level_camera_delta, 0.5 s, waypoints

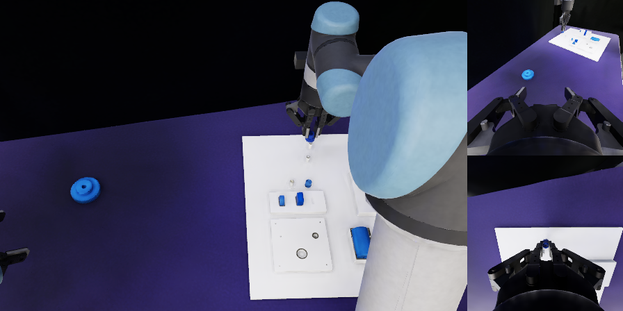R 173 736 613, 0 100 0, 100 0 3, 14. L -373 665 325, 57 64 51, 66 0 -75, 85. Camera 803, 0 81 59, 100 0 0

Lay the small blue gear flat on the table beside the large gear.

R311498530500482500490 L500500500501500500501
